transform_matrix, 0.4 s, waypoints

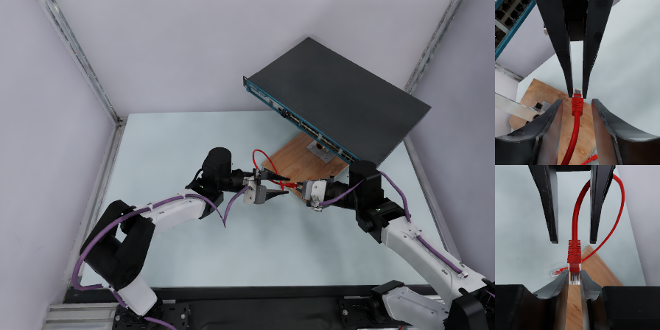R 294 -110 201, 42 85 -32, 78 -15 60, 11. L 285 -65 224, -13 -99 -6, -78 14 -61, 29. Camera -124 20 925, 56 2 -83, -2 -100 -3
right matrix: -0.464 0.782 0.417 0.294 0.505 -0.153 0.849 -0.110 0.728 0.604 -0.324 0.201; gripper: 0.011
left matrix: -0.617 -0.777 -0.130 0.285 0.029 0.142 -0.989 -0.065 0.787 -0.614 -0.065 0.224; gripper: 0.029

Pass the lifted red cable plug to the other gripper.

right matrix: -0.476 0.779 0.409 0.294 0.494 -0.149 0.857 -0.109 0.728 0.610 -0.313 0.204; gripper: 0.000
left matrix: -0.626 -0.772 -0.113 0.297 0.007 0.139 -0.990 -0.080 0.780 -0.621 -0.082 0.206; gripper: 0.030
